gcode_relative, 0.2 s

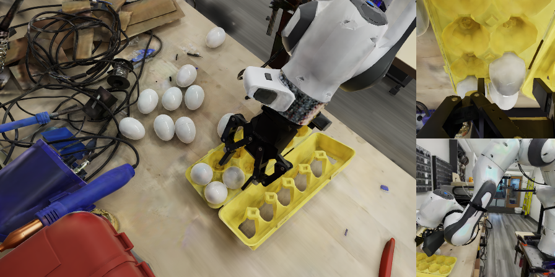R 735 205 61, 57 -4 -82, 6 100 -1, 60. Camera 909 320 603, -31 -34 -89, -74 67 0

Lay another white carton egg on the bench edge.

G91 G1 X1.5 Y-0.4 Z-5.5 A0.0 B0.0 C0.0 S60.3
